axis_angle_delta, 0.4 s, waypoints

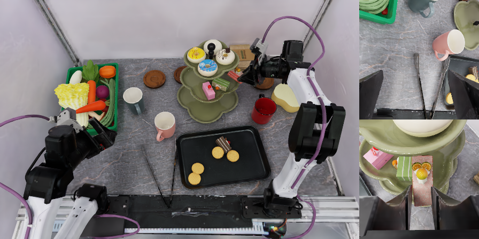R 452 -221 208, 43 83 -36, 88 -48 -3, 25. L 176 267 230, 83 -8 -55, 22 -87 45, 92. Camera -167 -26 940, 50 5 -86, 2 -100 -5

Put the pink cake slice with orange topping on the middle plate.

right position: 2.2 2.0 -1.3; rotation: -0.57 -0.12 -0.81 2.3; gripper: 1.0
left position: 0.0 0.0 0.0; rotation: 0.83 -0.55 0.06 0.2
